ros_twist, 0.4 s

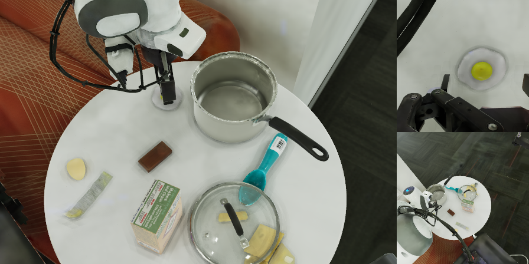R 599 -132 44, -1 0 -100, 48 88 0, 88. Camera 253 -644 875, 34 39 -86, 75 -66 0

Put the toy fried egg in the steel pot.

twist: {linear: {x: 0.006, y: -0.003, z: -0.055}, angular: {x: 0.00, y: 0.00, z: -0.10}}
gripper: {position: 0.088}
